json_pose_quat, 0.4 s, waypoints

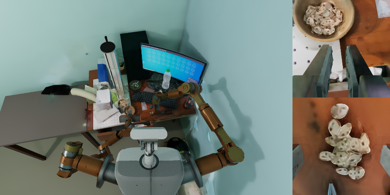R 525 -52 45, 1 11 -99, 100 5 1, 57. L 432 144 138, 59 2 -81, 4 -100 1, 9. Camera -165 -5 1384, 53 2 -85, -1 -100 -2
{"right": {"position": [0.525, -0.052, 0.045], "rotation": [0.037, -0.687, -0.725, -0.043], "gripper": 0.057}, "left": {"position": [0.432, 0.144, 0.138], "rotation": [0.001, -0.950, -0.021, -0.310], "gripper": 0.009}}

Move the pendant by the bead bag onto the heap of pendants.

{"right": {"position": [0.526, -0.016, 0.043], "rotation": [0.045, -0.702, -0.709, -0.048]}}
